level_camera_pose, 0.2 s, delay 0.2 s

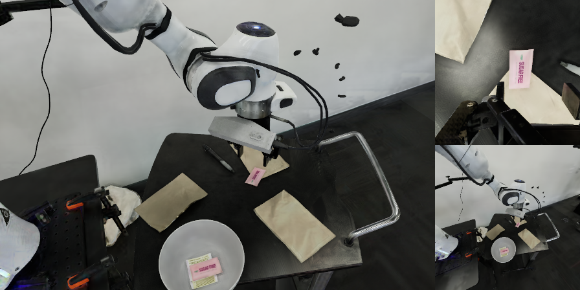R 52 559 530, 0 100 3, -88 -2 48, 67. Camera 632, -5 69 72, 100 7 0
R513640382500600503412498548067

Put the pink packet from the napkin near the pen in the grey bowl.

R515642381500600500411500546066
